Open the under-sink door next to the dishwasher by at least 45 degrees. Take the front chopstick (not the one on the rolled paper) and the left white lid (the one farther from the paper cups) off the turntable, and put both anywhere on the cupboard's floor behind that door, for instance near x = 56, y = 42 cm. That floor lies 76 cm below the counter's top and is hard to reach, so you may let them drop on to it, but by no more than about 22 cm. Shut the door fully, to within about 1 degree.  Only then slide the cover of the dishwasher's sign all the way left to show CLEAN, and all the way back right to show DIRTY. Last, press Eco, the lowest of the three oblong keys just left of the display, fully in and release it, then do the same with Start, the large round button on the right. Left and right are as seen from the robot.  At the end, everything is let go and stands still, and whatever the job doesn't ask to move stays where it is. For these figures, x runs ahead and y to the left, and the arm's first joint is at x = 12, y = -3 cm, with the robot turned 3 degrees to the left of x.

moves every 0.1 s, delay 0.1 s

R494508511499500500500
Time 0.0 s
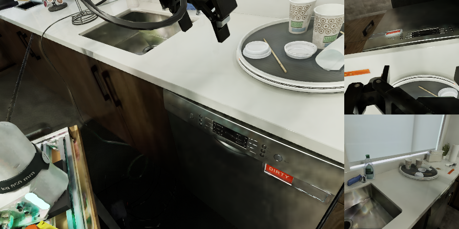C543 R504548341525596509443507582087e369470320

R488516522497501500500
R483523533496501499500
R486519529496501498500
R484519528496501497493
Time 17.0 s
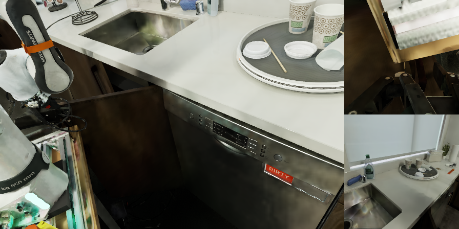C543 R365644409497597525401500489036e400481372

R495473495497501482500
R496473493497501476500
R505477491496502472500
R515481489495504469500
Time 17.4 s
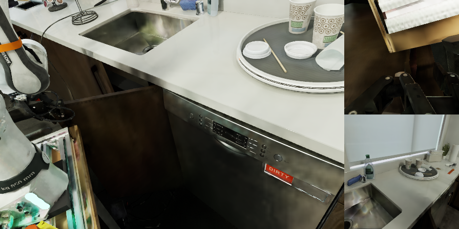C543 R362639410506597522401509489036e392477367

R530482487492507471500
R543483486490510473500
R552483486489511479500
R555484487490512484500
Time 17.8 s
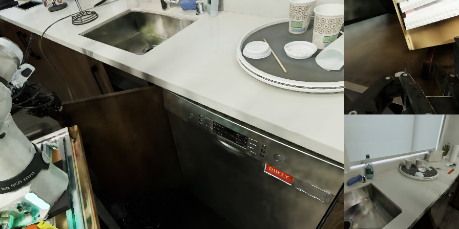C543 R368633409536592515407537495036e381472357

R554485487491512488500
R543489488493510492500
R544490488494510494500
R546489487494510495500
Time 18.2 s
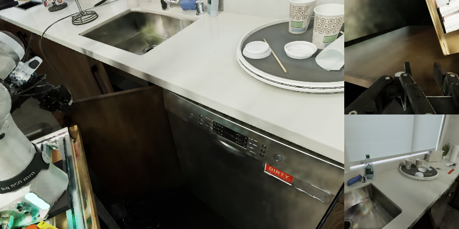C543 R381628409546589505411546503036e380471352

R551488487494511495500
R541490487494509496500
R542489488495510496509
R543489488495510497509
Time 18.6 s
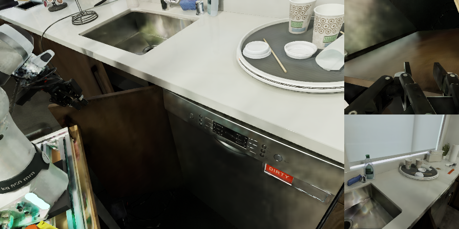C543 R394625410548588499413548509037e380470348

R548488488495511497506
R539491488496509498500
R539491489496509498507
R540490491497509498507
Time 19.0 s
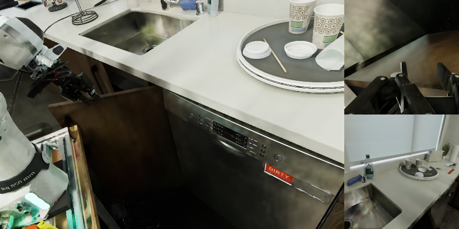C543 R406622410549587495415549517046e381469345

R545489492497510499505
R537491493497509499500
R539492495497509500507
R539492496498509500506
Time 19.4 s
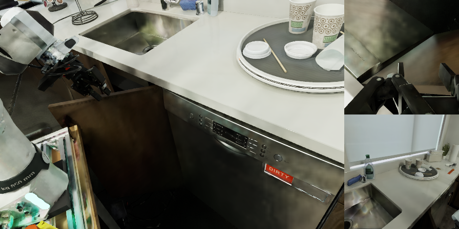C543 R417618410549587491417550524053e382469343

R544491496498509501500
R536494496498508501500
R537494497499507501507
R538495498500508501507
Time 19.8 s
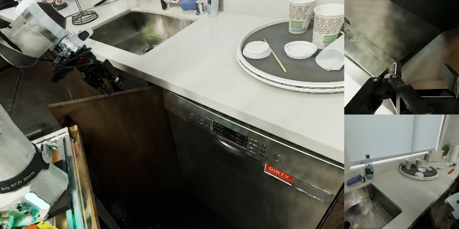C543 R429615411548587489419549531059e384469343

R542495500500508502505
R535497499500506502500
R536498500500506503507
R537500501501507503507
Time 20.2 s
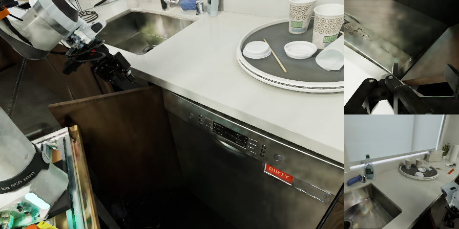C543 R441611412547587489421548538067e385469342

R542500503502508504500
R534503502501507504500
R535505502501507504507
R536505503501507505506
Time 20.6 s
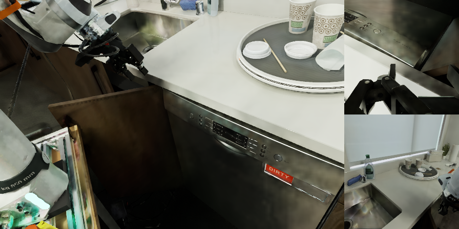C543 R451607413546588490423546544072e388469342

R540505505502508506500
R533507504501506505500
R534507504502507505507
R535508505503507506507
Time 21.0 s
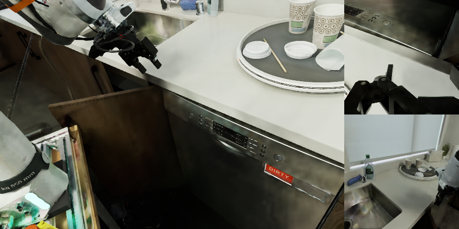C543 R464604416544589492425542551080e392469344

R540506506503508506505
R534508504502506506500
R535509504502506506500
R536510505503507506500
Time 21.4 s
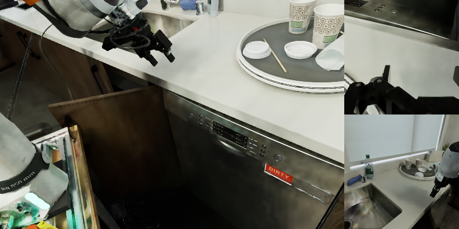C543 R475601418542591495428537558086e396470345

R541509506504508506500
R534511505502506506500
R535511505503506506500
R537511506503506506500
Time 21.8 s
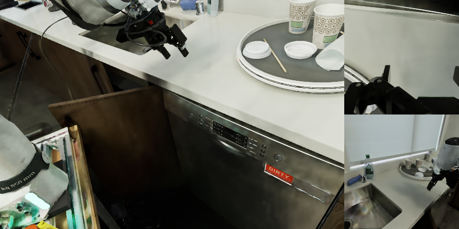C543 R487598420540592498430532564086e401472347

R542510507504507507500
R534512505503506506500
R536513506503506506500
R537514507504506506500
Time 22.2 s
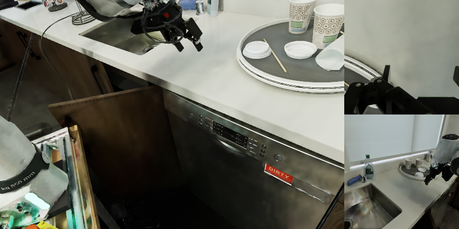C543 R498595422538593501434526570086e406473349

R541513508505507507500
R534514506503506506500
R536515506503506506500
R537515507504506506500
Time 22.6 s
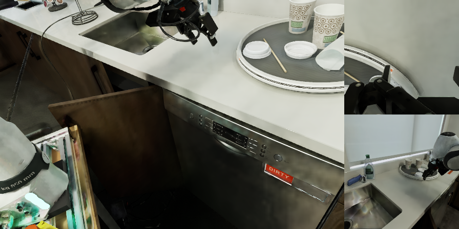C543 R509593423536593505437520575086e410475351

R541514508505507507500
R533516506503506506500
R535517506503506507500
R535518507504506507500
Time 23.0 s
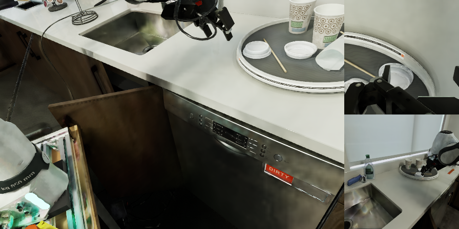C543 R522590425536593510442514580086e417479353

R538517508505506508500
R531518507503505508500
R527519507502505508500
R522520507502504508500
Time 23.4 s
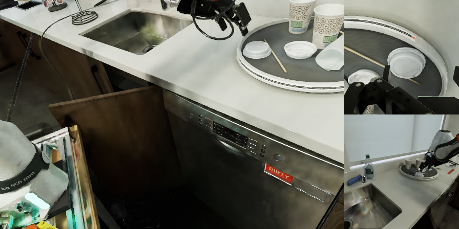C543 R534588426536592514446508584086e423482355

R518520507502504508500
R514521506501503508500
R511522505500502508500
R507523505500502508500
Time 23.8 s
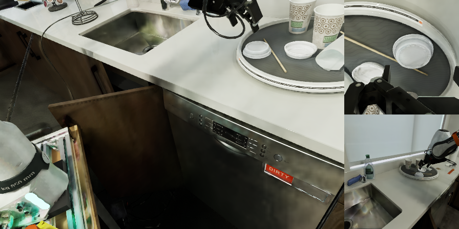C543 R541587427536592516450505586086e427485355

R504523505500502508500
R503523505500501508500
R502523505500501507500
R502523505500501507500
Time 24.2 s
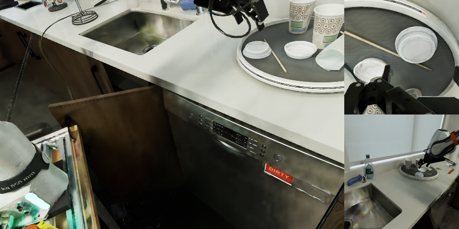C543 R545586427536592517451503587086e429487356

R499524504499501508500
R496525504499501508500
R494525504499500508500
R492525504499500508500
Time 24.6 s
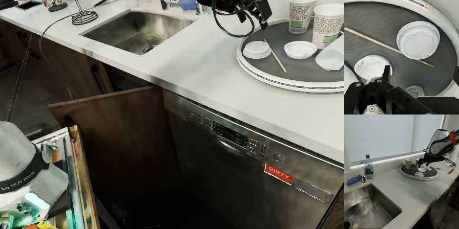C543 R548586428536592518452502588086e431488356

R491525503498500507500
R491525503498500507500
R493522503498500506500
R496515503499500504500
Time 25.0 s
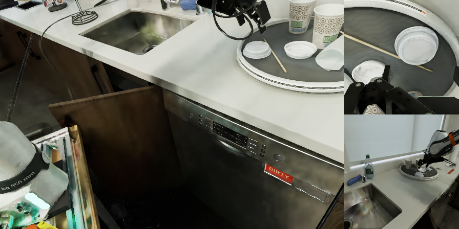C543 R546589428532593517452501588086e432489357

R499507502
hold
R500497500
R499497499
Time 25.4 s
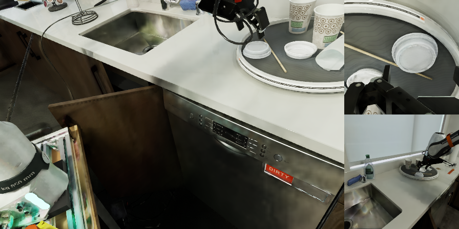C543 R546593429530594516452500588086e433491358

R498498499
R498499499
R498499499
R498499498
R498499498
R498499498
R498499498
R498499498
R498499498
R498499498
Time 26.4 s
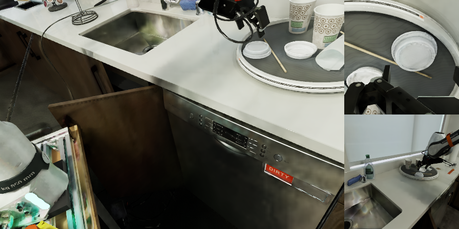C543 R546592429530594516452500588086e433491358

R498500498
R498500498
hold
hold
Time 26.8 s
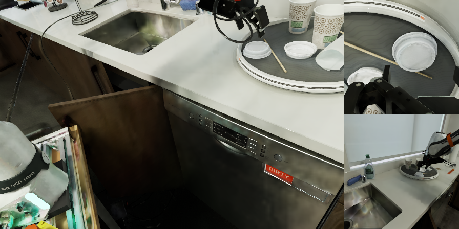C543 R546592428530594516452500588086e433490358

hold
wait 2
R504515502
R508530503
R509532503
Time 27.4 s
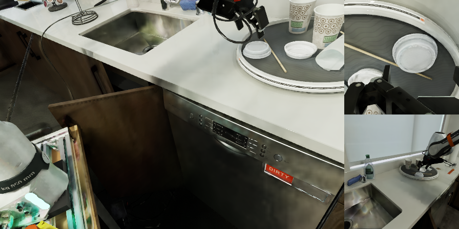C543 R545593428529594516452500588086e433491358

R513535506
R516533508
R517527509
R518523510
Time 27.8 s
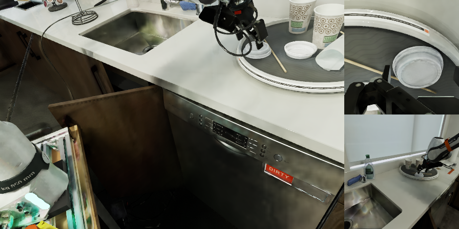C543 R545602427528595515452500588086e436494359

R518517510
R517513510
R516509509
R515506508
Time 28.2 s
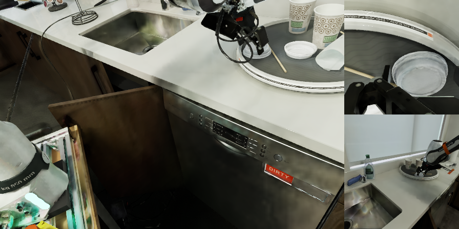C543 R546606428528595515452500588086e438496360

R514504508
R513504507
R511504506
R508504504
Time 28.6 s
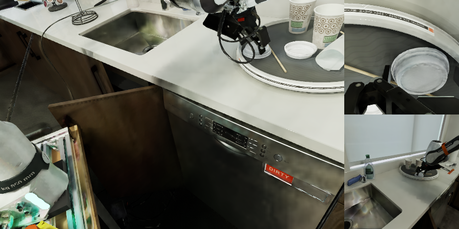C543 R548607429529594516452500588086e439498361

R505503502500499499460
R502500500500499499460
R500499499499499500460
R498499498499499500460
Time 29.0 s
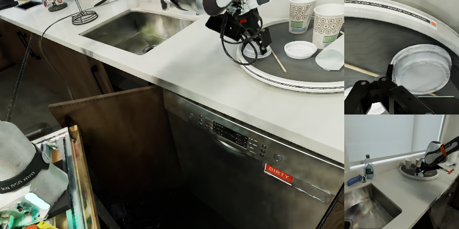C543 R550608430530594517452500588078e440500362

R498499498499500500460
R498499498499500500460
R498499498
R498499498
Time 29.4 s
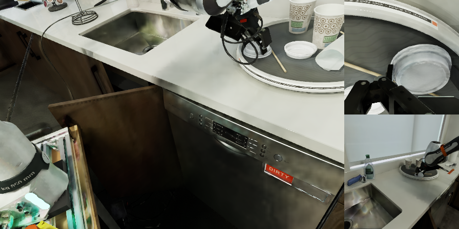C543 R550608430530594516452500587078e440499362

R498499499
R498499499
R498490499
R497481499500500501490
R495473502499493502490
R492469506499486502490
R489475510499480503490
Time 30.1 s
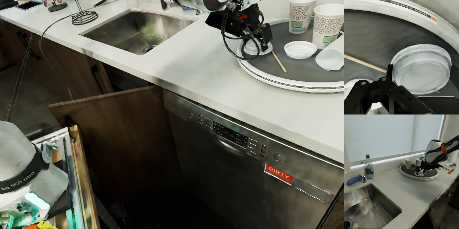C543 R550604431531594516449502586078e439498361

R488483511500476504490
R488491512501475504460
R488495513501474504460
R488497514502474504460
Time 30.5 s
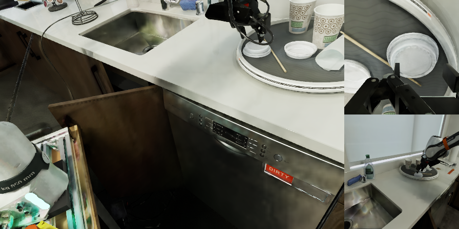C543 R548599433526595520431504572058e439496358

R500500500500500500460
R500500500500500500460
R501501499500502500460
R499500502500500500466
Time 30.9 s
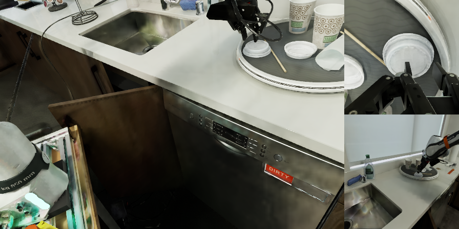C543 R546599434523595521425504566035e439496357

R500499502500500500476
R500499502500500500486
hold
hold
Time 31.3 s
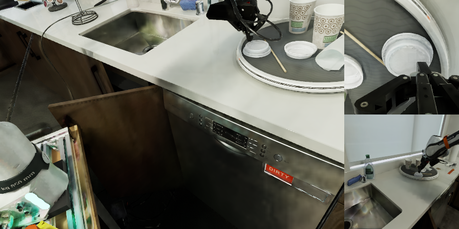C543 R546599434523595521424504565001e439496357

hold
hold
R502500498501507500540
R503501495502515500540
R503502493503521500540
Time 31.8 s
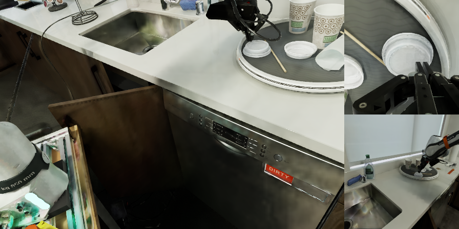C543 R546599434523595521425504566004e439496358

R503502493504523499540
R502503494504523498540
R501505493504522498540
R500509495503515499540
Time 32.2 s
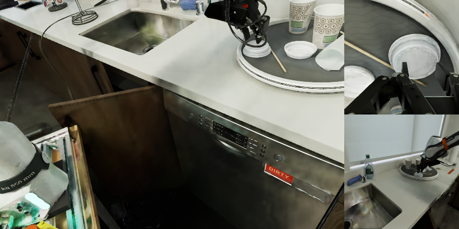C543 R549599432527595517443502582047e438496360

R499511496502509499536
R499510497502504499527
R501512499502502499518
R501513500501502499508
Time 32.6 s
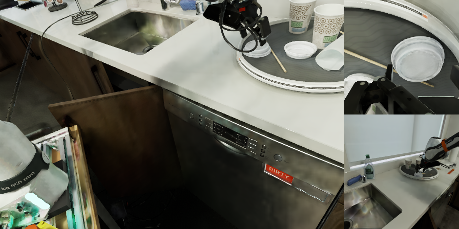C543 R549601431529594516451501587084e438497361

R502514501
R502514502
R503513502
R503510502
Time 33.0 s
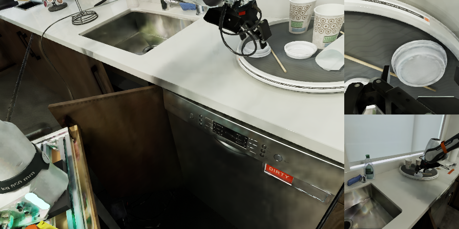C543 R549604431529594516451501587087e438498362

R503507502
R503505502
R503504502
R503504502
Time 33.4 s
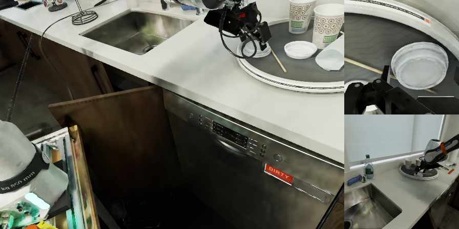C543 R549605431530594516452501587087e439498362

R502503501
R501502501
hold
hold
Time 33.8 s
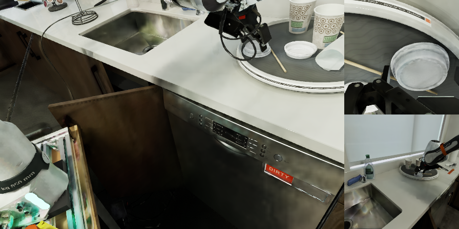C543 R550606432530594516452500588087e439499362

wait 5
R501503500
R502505501
R502505501
R502506501
R503506501
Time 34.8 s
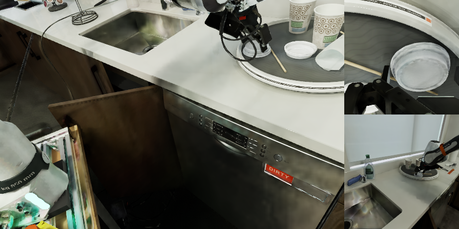C543 R550607432530594516452500588087e440500363

R502504501
R502502501
R502501501
hold
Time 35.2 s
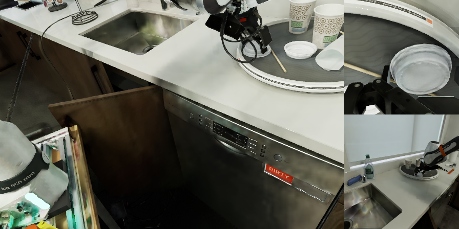C543 R550608432530594516452500588087e440500363

R501500501501500500460
R501500501501500500460
R500500500500500500460
R500500500500500500460
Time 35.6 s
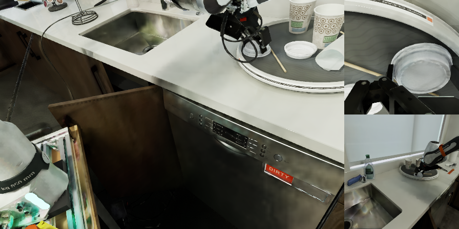C543 R551608432530594516452500588078e440501363

R500500500500500500460
R500500500500500500460
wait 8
R500492500
R500484500
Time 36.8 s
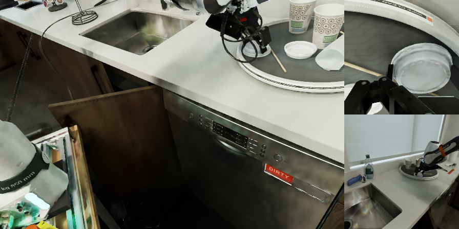C543 R551608432530594516452500588077e440501363

R497476502500493501490
R492470504499487502490
R486474505498480503490
R483479506498476504490
